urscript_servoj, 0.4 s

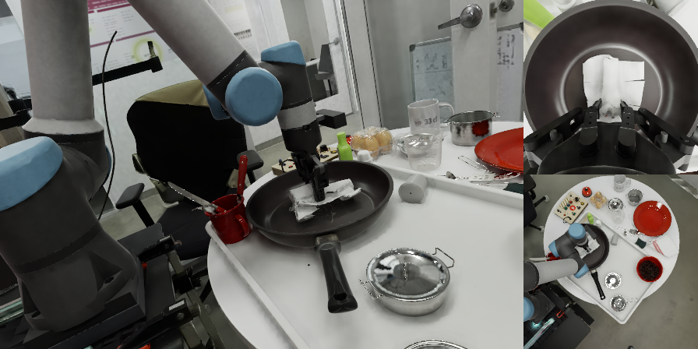R joints -190 -68 133 -155 -90 -3, 444 59 58, 1 0 -100, -12 -99 0, 28. Camera 178 -471 350, 27 90 -35, 88 -38 -28
servoj([-3.3156, -1.1796, 2.3165, -2.7130, -1.5679, -0.0575])
rq_move(172)

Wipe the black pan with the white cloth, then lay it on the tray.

servoj([-3.2744, -1.1116, 2.1882, -2.6468, -1.5667, -0.0161])
rq_move(255)
